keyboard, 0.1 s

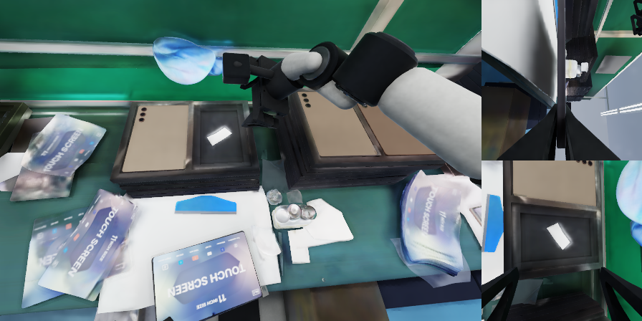R 39 315 307, -50 83 22, -6 -29 95, 89. L -119 579 -126, 62 7 78, 4 -100 6, 7. Camera 624, 8 88 47, 100 -9 0

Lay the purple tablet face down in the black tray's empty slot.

L> a6 r25 s1 k2 e4 j3 x7
